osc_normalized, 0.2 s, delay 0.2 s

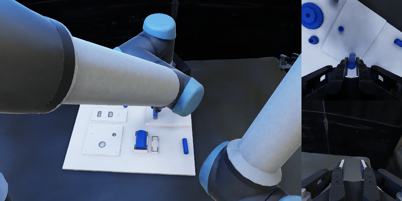R 512 -493 172, 89 -6 -45, -2 -99 10, 30. L 430 -50 82, 1 -1 -100, -92 -40 -1, 15. Camera -101 42 717, 65 -9 -75, -12 -99 2

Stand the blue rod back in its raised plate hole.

[0.000, 0.000, 0.000, 0.000, 0.000, 0.000, 0.29, 0.003, -0.001, -0.003, 0.000, 0.000, 0.000, 1.00]
